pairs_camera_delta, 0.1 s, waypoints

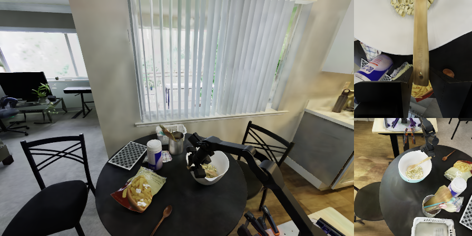R 78 295 841, -37 72 59, 23 68 -69, 20. Camera 810, 1 -91 -42

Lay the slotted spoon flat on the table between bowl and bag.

position x=-3 y=-30 z=-22 rotation rx=-0.1 ry=+0.2 rz=+0.4 grip=-20
